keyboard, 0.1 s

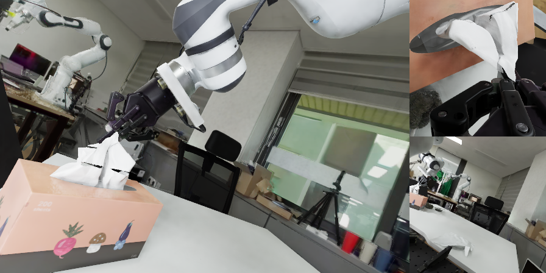R -193 67 410, -31 92 -23, -75 -39 -53, 7. Camera 261, -3 -7 100, 90 -44 0

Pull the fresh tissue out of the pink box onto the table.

> r2 x7
